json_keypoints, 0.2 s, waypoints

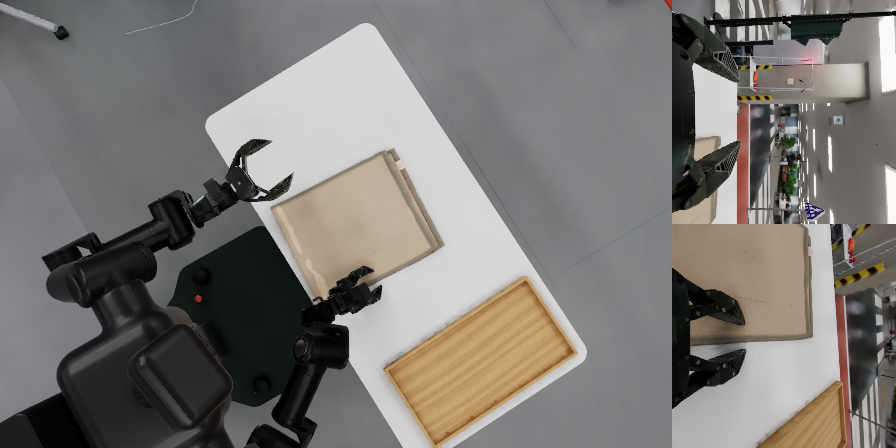R 457 -72 14, 71 -4 -70, -6 -100 -1, 43. L 418 325 226, 100 7 5, 7 -100 0, 94. Camera 387 32 1440, 4 6 -100, 87 -50 0
{"right": {"points": [371.8, -67.9, 98.2, 459.1, -40.9, 14.3, 455.3, -104.0, 13.8]}, "left": {"points": [298.2, 315.9, 219.4, 421.8, 267.6, 225.6, 413.6, 381.5, 225.4]}}

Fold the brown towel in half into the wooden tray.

{"right": {"points": [371.9, -67.9, 98.3, 458.9, -43.5, 14.2, 455.4, -101.4, 13.8]}}
